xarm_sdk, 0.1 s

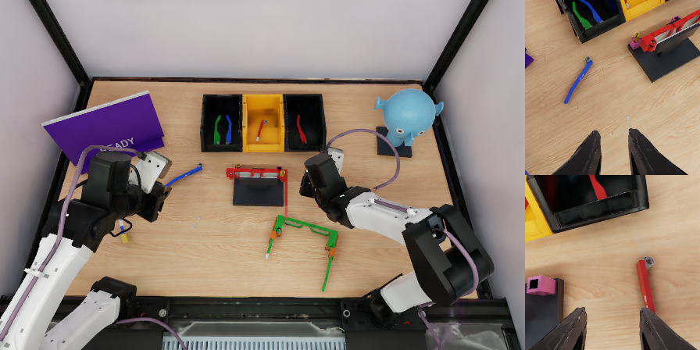R 339 -155 81, 71 8 -70, -10 -97 -21, 36. L 227 204 219, 60 -35 -72, -51 -86 0, 19. Camera -164 -6 964, 50 -1 -87, 0 -100 1
right.set_servo_cartesian([338.6, -155.5, 81.0, -163.0, -43.1, -17.9])
right.set_gripper_position(324)
left.set_servo_cartesian([227.1, 204.2, 219.5, 179.8, -44.3, -30.3])
left.set_gripper_position(174)

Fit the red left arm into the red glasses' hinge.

right.set_servo_cartesian([298.8, -182.0, 67.0, -163.3, -49.6, -13.6])
right.set_gripper_position(325)
left.set_servo_cartesian([227.2, 204.2, 219.5, 179.8, -44.2, -30.2])
left.set_gripper_position(169)
